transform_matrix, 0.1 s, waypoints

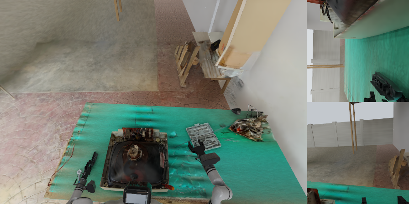R 423 -321 361, 92 27 -28, 27 -96 -3, 62. L 346 444 40, 94 2 -33, -33 -1 -94, 45. Camera -59 -62 1310, 65 3 -76, 6 -100 2
right matrix: 0.275 0.270 0.923 0.423 0.044 -0.962 0.269 -0.321 0.960 -0.033 -0.276 0.361; gripper: 0.062
left matrix: 0.027 -0.329 0.944 0.346 -1.000 -0.014 0.024 0.444 0.005 -0.944 -0.329 0.040; gripper: 0.045

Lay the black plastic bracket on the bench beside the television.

right matrix: 0.320 0.276 0.906 0.417 0.053 -0.960 0.273 -0.320 0.946 -0.039 -0.322 0.357
left matrix: 0.034 -0.333 0.942 0.336 -0.999 -0.020 0.029 0.443 0.009 -0.943 -0.334 0.040
